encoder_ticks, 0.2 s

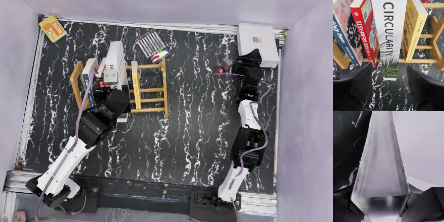R joints -8 136 88 26 -9 -92, 639 -409 74, 93 1 -36, 36 -1 93, 42. L joints -34 100 111 -67 -27 -33, 365 128 272, 67 10 -74, 13 -99 -1, 61. Camera 212 -69 1231, 13 1 -99, 8 -100 0
1952,3594,3046,2349,1949,997,42,1659,3184,3308,1290,1741,1673,61

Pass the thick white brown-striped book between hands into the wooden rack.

1947,3555,2983,2347,1956,996,0,1659,3184,3308,1290,1741,1673,61
